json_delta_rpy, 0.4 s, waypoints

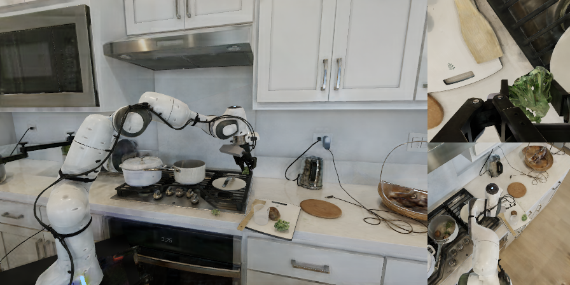R 754 -50 176, 27 3 -96, -13 99 0, 44. Camera 54 -817 515, 54 83 -18, 84 -55 -1

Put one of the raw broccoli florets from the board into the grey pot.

{"arm": {"position": {"x": -72.0, "y": 162.3, "z": 34.8}, "rotation": {"roll": -0.1, "pitch": -0.6, "yaw": 16.0}, "grip": 0.05}}
